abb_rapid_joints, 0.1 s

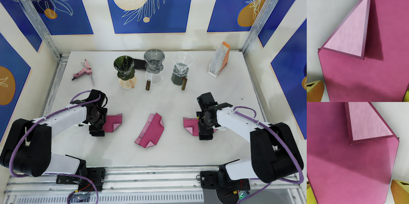R joints 19 82 39 -37 2 106, 237 -230 20, 18 3 -98, -98 -6 -18, 77. L joints -14 81 39 -36 -2 -104, 242 252 20, 19 -2 -98, 98 2 19, 77. Camera -124 -14 851, 52 2 -86, 3 -100 -1
T_ROB_R: MoveAbsJ [19.2,82.2,39.4,-36.7,1.7,105.6], vmax, fine, tool0;
T_ROB_R: g_MoveTo 77.3;
T_ROB_L: MoveAbsJ [-13.5,80.9,38.5,-36.4,-2.0,-103.6], vmax, fine, tool0;
T_ROB_L: g_MoveTo 77.0;

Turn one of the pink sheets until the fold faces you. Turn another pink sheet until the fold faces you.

T_ROB_R: MoveAbsJ [19.6,82.4,40.8,-36.9,3.3,106.8], vmax, fine, tool0;
T_ROB_R: g_MoveTo 76.2;
T_ROB_L: MoveAbsJ [-14.7,80.6,39.7,-37.8,-3.7,-106.5], vmax, fine, tool0;
T_ROB_L: g_MoveTo 74.9;
